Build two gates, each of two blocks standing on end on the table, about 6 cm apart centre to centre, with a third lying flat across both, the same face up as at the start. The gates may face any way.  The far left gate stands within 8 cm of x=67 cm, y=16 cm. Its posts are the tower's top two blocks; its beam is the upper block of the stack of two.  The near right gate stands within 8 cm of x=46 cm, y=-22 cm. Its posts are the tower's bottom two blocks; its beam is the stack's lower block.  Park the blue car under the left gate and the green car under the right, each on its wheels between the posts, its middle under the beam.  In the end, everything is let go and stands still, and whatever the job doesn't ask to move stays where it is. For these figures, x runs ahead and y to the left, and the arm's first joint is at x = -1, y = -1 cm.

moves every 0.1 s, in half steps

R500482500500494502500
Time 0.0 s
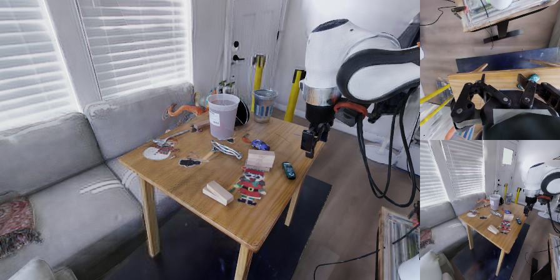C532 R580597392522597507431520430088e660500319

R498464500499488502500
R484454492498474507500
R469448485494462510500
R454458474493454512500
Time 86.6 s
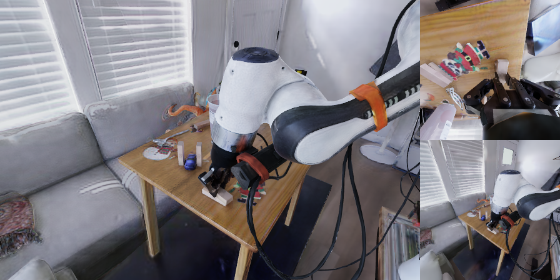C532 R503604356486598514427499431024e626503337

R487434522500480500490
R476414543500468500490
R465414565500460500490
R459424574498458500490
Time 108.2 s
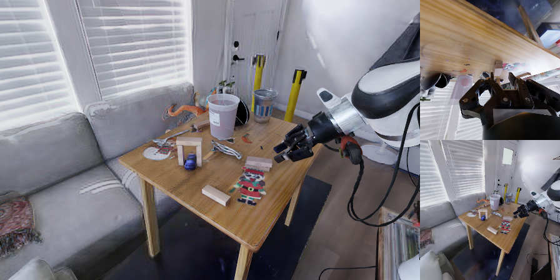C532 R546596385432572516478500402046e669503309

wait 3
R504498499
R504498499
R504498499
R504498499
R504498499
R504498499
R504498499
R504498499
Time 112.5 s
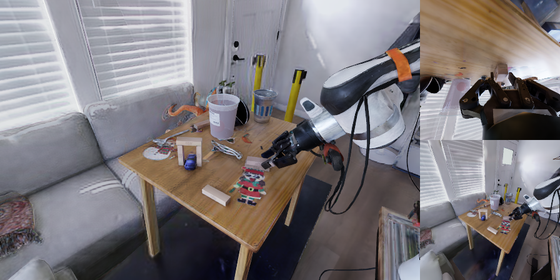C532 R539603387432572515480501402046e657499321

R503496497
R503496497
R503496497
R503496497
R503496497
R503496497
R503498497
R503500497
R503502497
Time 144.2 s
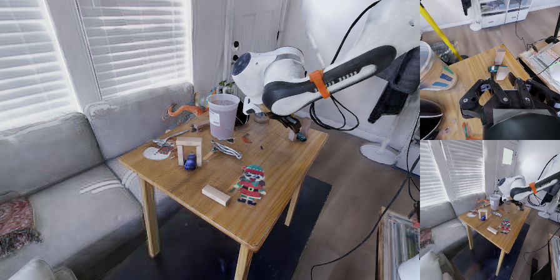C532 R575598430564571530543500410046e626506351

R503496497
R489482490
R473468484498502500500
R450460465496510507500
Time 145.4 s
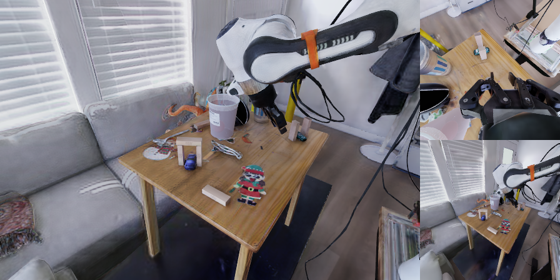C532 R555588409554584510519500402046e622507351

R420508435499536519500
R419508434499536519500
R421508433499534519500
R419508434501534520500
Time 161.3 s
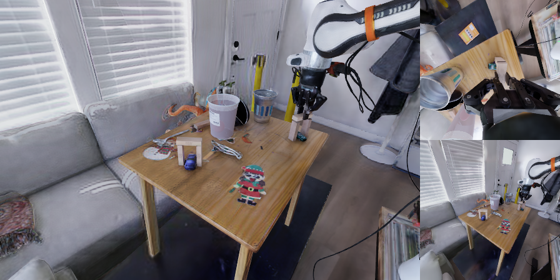C532 R582589433501600499545499411024e646499335

R503512497
R503510497
R503508497
R503508497
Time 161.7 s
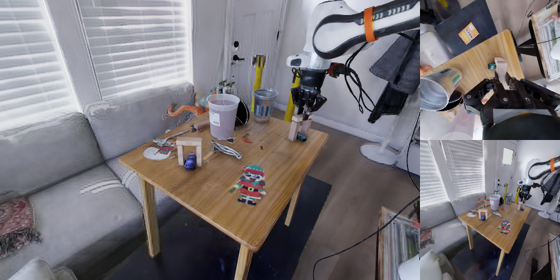C532 R582589433501600499545499411024e646499335

R503508497
R503506497
R503502495
R503502495
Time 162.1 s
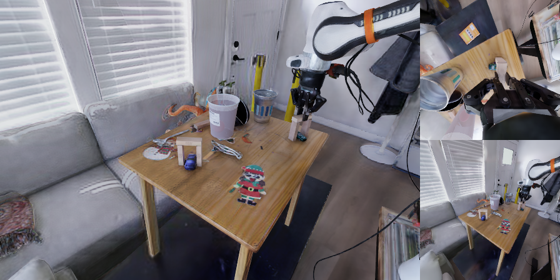C532 R582590433500600500545500411024e646499335

R503502495
R503502495
R503502495
R503502497
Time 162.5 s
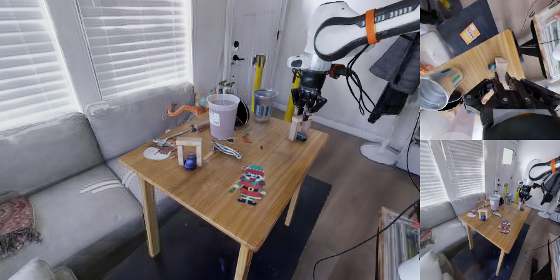C532 R582590433500600501545501411024e647499335

R501502498
hold
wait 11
R501502498498500500536
R501502498498500500536
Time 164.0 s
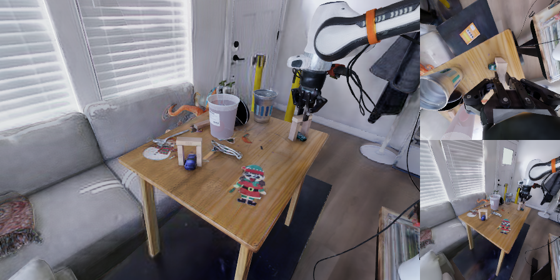C532 R582590433500600500545500411028e647499334

R501502498498500500536
R499496502500500500528
R496488507500500502519
R494486510500500502510
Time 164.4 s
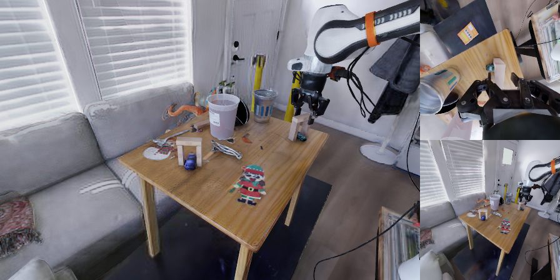C532 R583592432501600499545499411059e647499334

R494488510
R494490508
R495494503
hold
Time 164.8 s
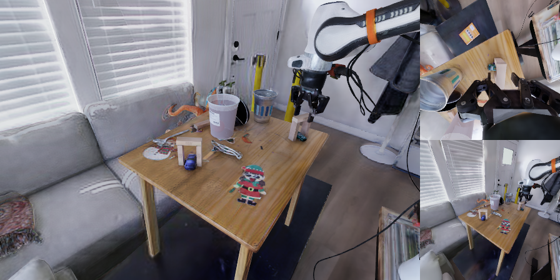C532 R583590433500600500545500411060e647499334

hold
hold
R498504499
hold
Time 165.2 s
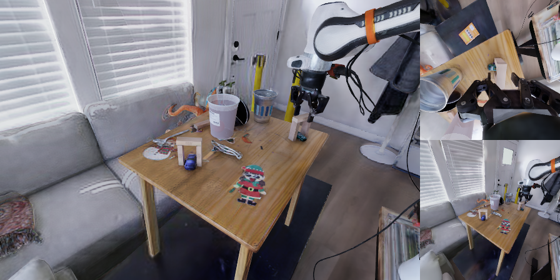C532 R582590433501600500545499411060e646499335

hold
R498478499
R498456499
R498420500
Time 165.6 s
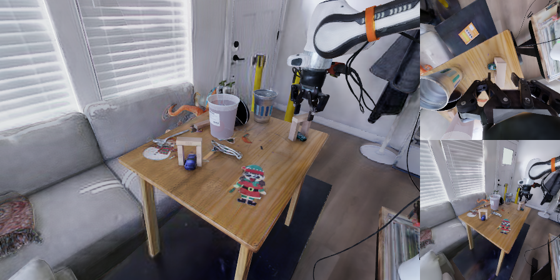C532 R582587433501600499545499411060e646499335

R500392498
R501390498
R501400496
R503436495
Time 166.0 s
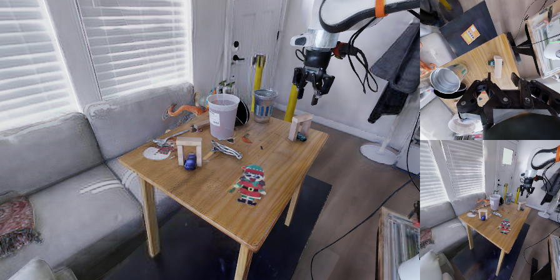C532 R582573433501600499545499411060e647499334

R501468496
R501490498
hold
hold
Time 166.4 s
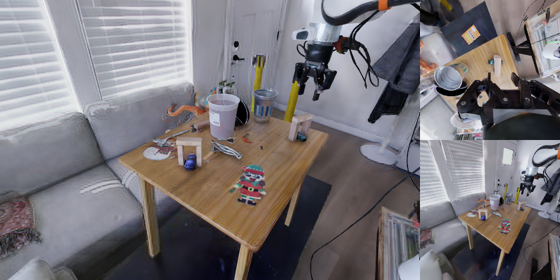C532 R582570433500600499545499411060e647499334

hold
hold
hold
hold
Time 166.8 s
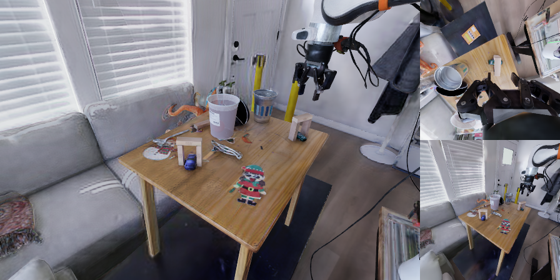C532 R582570433500600499545499411060e647499334

hold
hold
hold
hold
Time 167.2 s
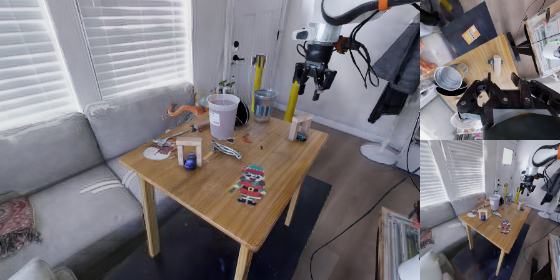C532 R582570433500600499545499411060e647499334

hold
hold
hold
hold
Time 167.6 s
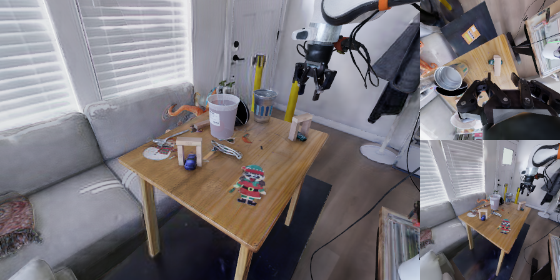C532 R582570433500600499545499411060e647499334

hold
hold
hold
hold
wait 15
done
